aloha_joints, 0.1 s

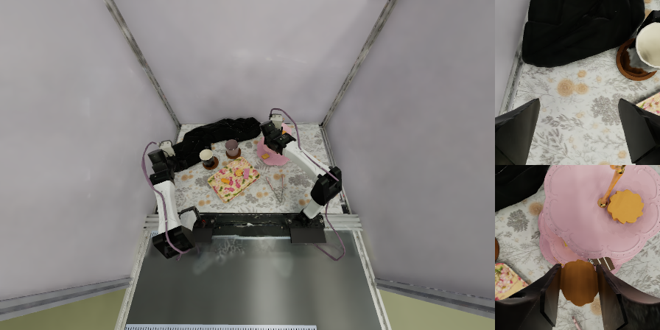R joints 34 96 90 -37 35 25, 405 -125 250, 81 -14 -57, -13 -99 5, 38. L joints 22 52 51 -36 8 5, 264 397 223, 79 18 -59, 22 -97 0, 83. Camera -168 3 961, 49 2 -87, 0 -100 -2
[0.376, 0.912, 0.898, -0.620, 0.143, 0.093, 0.97, 0.600, 1.682, 1.564, -0.650, 0.617, 0.443, 0.44]

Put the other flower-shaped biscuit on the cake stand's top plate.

[0.376, 0.912, 0.898, -0.620, 0.143, 0.093, 0.97, 0.567, 1.706, 1.642, -0.644, 0.663, 0.464, 0.36]
